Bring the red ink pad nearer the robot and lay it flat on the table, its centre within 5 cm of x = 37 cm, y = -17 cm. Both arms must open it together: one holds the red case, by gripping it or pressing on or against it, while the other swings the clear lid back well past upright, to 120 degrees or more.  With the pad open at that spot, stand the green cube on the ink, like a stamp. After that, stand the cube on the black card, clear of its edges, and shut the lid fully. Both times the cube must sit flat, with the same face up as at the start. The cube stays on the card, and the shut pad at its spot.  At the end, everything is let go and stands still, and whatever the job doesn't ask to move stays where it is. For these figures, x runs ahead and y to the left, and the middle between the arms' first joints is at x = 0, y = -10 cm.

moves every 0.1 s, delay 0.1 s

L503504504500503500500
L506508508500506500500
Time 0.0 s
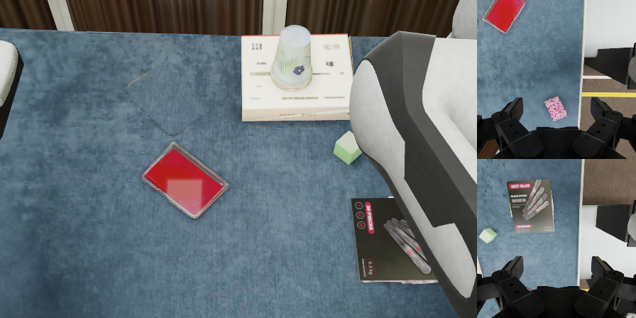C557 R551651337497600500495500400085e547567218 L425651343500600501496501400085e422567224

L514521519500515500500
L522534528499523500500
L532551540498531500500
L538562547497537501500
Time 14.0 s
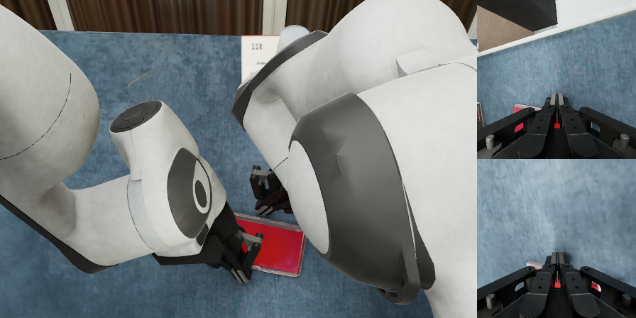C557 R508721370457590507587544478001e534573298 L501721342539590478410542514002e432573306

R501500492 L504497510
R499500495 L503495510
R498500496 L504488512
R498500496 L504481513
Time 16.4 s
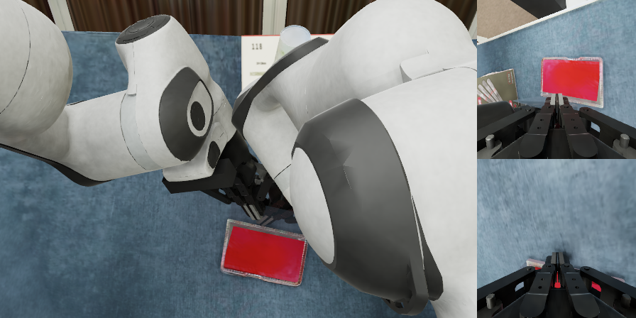C557 R508721366457590506587543478001e534572296 L505701358540589478411543514002e430568299

R500500506 L499499499
R501500506
R502500506
R502501505
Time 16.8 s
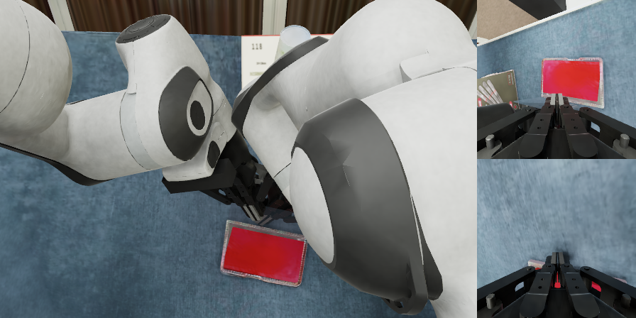C557 R507721366456590506587544478001e534572297 L505701357540589477411544514002e430568299

R502501504
R502501502
R502500501
hold
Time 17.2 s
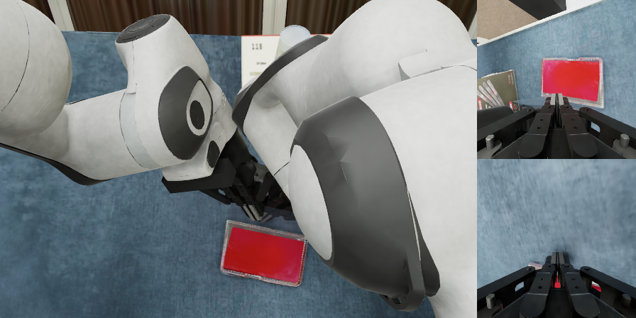C557 R508721367456590506587544478001e534572297 L505701357540589477411544514002e430568299

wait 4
R505495499
R509491498
R523486495
R535481492
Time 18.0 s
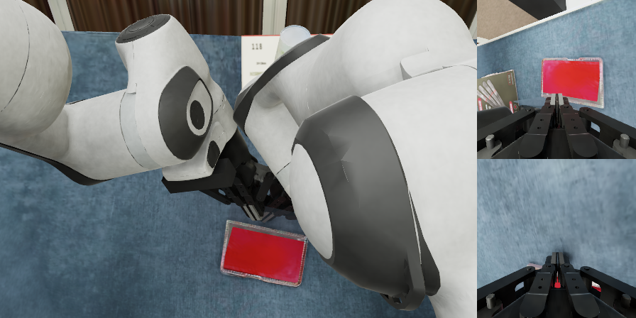C557 R509721368457590506587543478001e534572297 L505701357540589477411544514002e430568299

R533481489
R536479483
R536478479
R539478477
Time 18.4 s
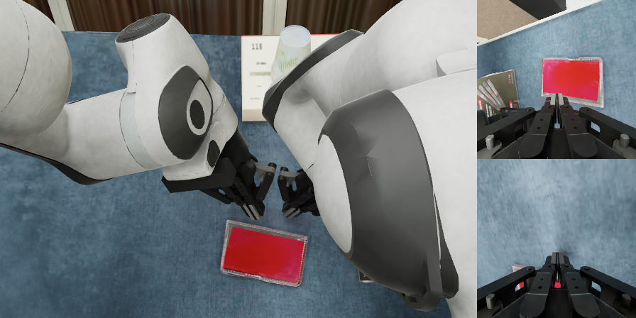C557 R520719368459591507588542476001e538570295 L505701358540589478411543514002e430568299

R536479469502498502499
R531479461504497502499
R514482450507497502499
R499484443508497502499
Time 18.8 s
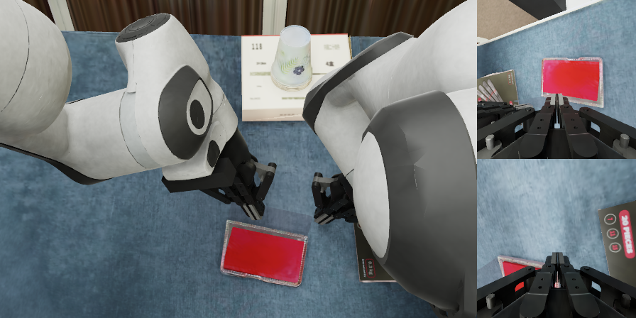C557 R531716364459591507588542476001e543567291 L505701358540589478411543514002e430568299

R491486446509497502499
R479491450509498501499
R469495456508498500499
R472497466506498499499
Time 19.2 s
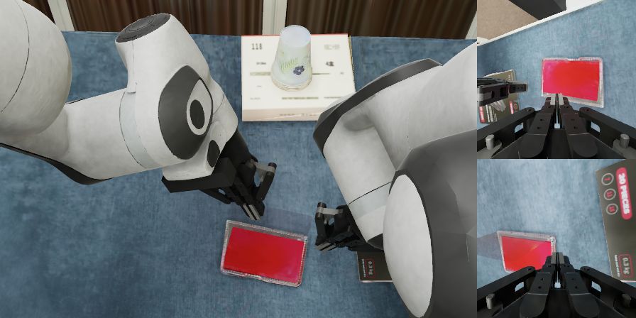C557 R529714350456589512587545479001e544563281 L505701358540589478411543514002e430568299

R472502473504498498499
R473505479503498498499
R481509484503499499499
R489514485503499498499
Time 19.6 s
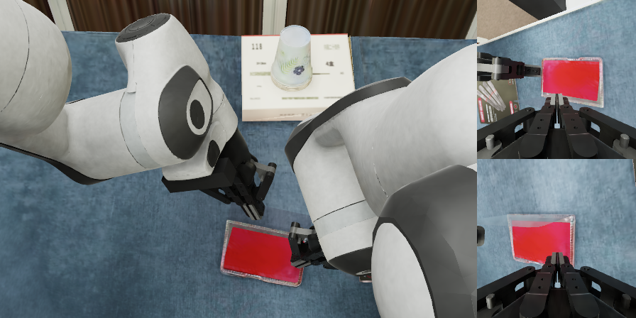C557 R520714344456589515587546481001e542562278 L505701358540589478411543514002e430568299

R497517487502499498499
R502517489501499497499
R503515492501499497499
R502513495501499497499
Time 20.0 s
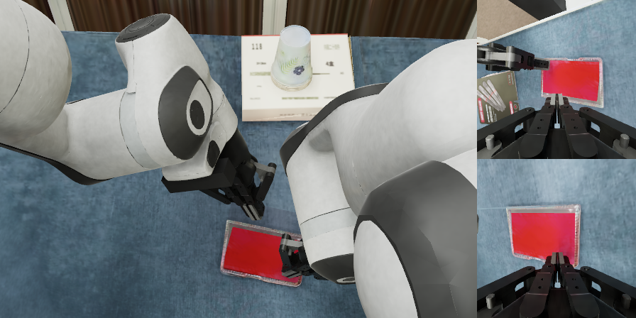C557 R518718341456588515586547482001e540563280 L505701357540589477411543514002e430568299

R501511497502499498499
R500510498
R500509498
R500508498
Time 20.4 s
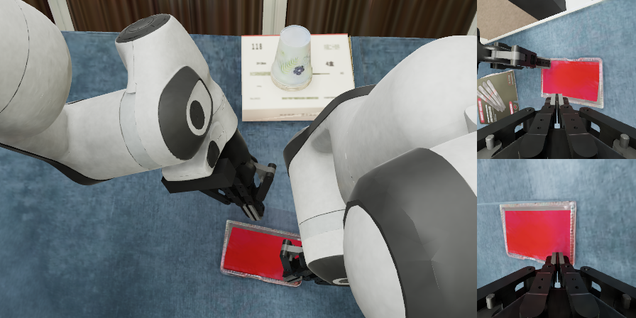C557 R518720341456588516587546482001e539564282 L505701357540589477411543514002e430568299

R500509498 L500501503
R500509498 L500502507
R500509498 L501503517
R500508498 L501505527
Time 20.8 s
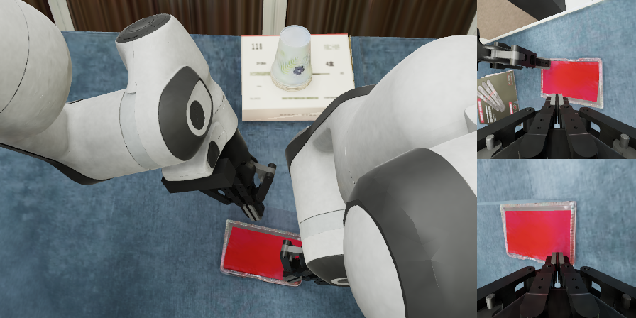C557 R518720341456588516587547482001e539564283 L505701357539589478411543514002e429568299

R500508498 L504507534
R500508497 L507510536
R500508497 L510514531
R500508497 L512516527
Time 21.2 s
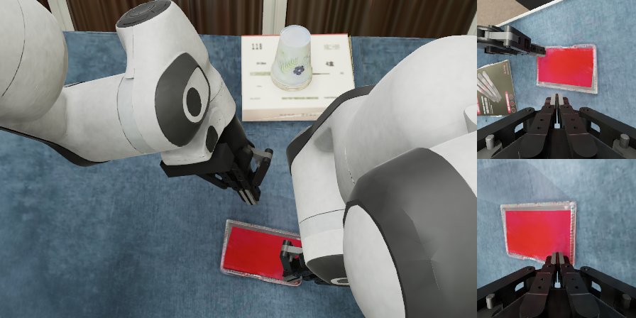C557 R518720341456588517587547482001e539564283 L504701365538590480410542515002e429570302

R500507497 L512515521
R500507497 L511514518
R500507497 L509511513
R500507497 L507509510
